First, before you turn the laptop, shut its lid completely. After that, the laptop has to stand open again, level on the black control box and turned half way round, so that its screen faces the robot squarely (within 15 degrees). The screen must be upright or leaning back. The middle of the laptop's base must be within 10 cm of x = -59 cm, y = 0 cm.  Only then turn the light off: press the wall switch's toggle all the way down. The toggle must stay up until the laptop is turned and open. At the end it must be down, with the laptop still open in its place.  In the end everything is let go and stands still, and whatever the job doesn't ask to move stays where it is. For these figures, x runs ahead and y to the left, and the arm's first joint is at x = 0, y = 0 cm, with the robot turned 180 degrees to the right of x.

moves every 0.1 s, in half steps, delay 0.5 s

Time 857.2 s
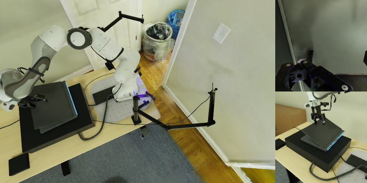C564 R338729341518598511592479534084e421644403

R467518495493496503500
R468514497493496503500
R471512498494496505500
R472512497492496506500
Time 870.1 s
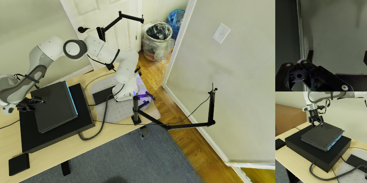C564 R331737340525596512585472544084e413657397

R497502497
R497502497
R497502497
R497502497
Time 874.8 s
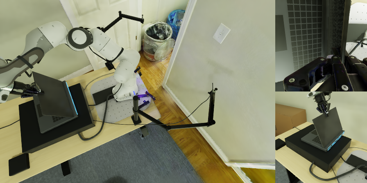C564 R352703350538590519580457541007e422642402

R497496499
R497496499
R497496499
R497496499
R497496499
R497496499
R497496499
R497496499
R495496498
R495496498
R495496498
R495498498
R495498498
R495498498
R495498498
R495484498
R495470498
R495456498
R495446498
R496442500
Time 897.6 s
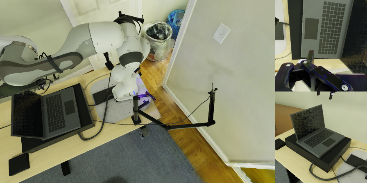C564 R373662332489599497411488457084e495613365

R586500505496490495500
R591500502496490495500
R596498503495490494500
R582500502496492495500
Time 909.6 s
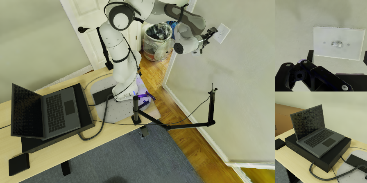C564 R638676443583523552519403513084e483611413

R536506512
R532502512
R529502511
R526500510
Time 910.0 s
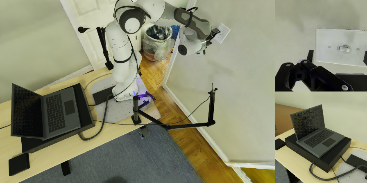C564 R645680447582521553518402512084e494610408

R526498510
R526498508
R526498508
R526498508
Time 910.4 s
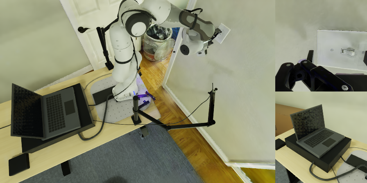C564 R649682449582521553518402512084e500610404

R526498508
R522498505
R517496503
R514496502
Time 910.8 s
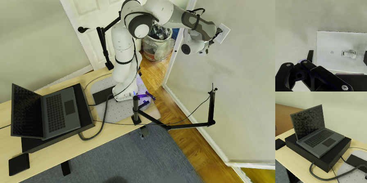C564 R651682450582521553518402512084e503610402

R512494501
R512494501
R512494501
R512494503
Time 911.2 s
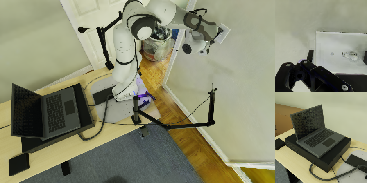C564 R652682451582521553518402512084e505610401

R512494503
R512494503
R512494503
R512494503
R512494503
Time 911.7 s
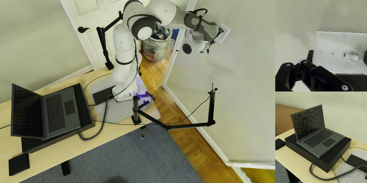C564 R652683451582522553518402512084e505610401

R512494503
R506498499
R500500496
R500506496
R501512497
R498516496
R497518497
R492518497
R489518496
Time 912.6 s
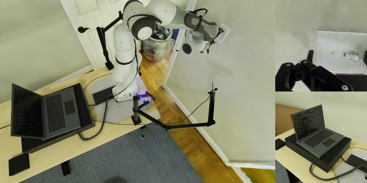C564 R652683451582522553518402512084e506610400

R487518495
R484520494
R481526493
R481530493
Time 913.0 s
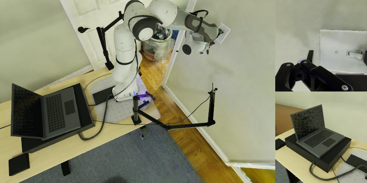C564 R653684450582522552519402512084e507611400

R481538493
R483544492
R479548492
R475550489
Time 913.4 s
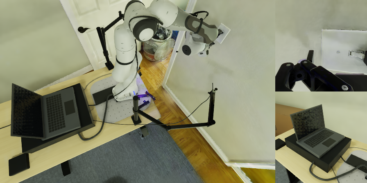C564 R653685450582521552518402511084e507611399

R467546486
R460542481
R447530471
R439512466
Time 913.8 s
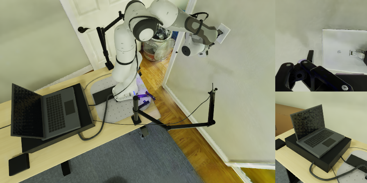C564 R653686450583520552517402511084e507611399

R427488461
R419460458
R412434456
R404418458
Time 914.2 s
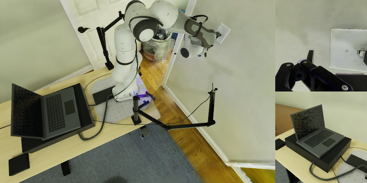C564 R651689449583521552518402511084e507611399

R417436472
R434458486
R450484496
R464498499503494501500
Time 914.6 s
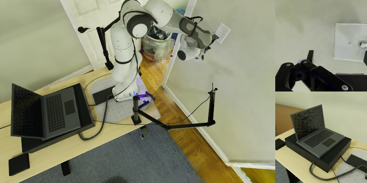C564 R646689443583521552518402511084e499610404

R473504499503494503500
R479504498503494503500
R482502499503494501500
R487498501
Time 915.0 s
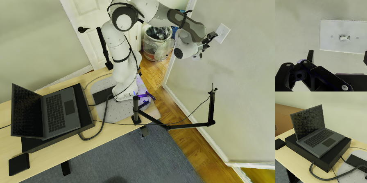C564 R638680439584521551517402512084e485611412

R492498501
R496498502
hold
hold
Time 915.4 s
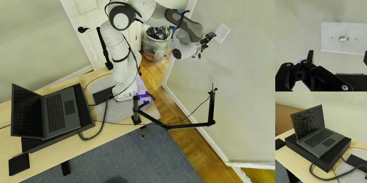C564 R636680438583521552517402512084e482611414

hold
hold
hold
hold
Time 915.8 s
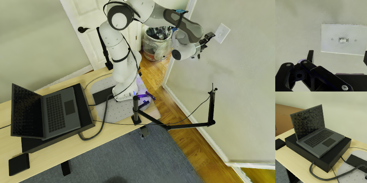C564 R634680439582521553517402511084e481611414

hold
hold
hold
hold
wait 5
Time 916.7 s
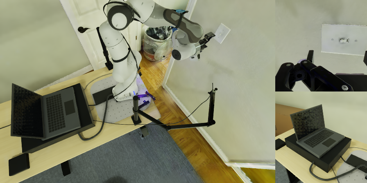C564 R634680439582521553517402511084e481611414

done
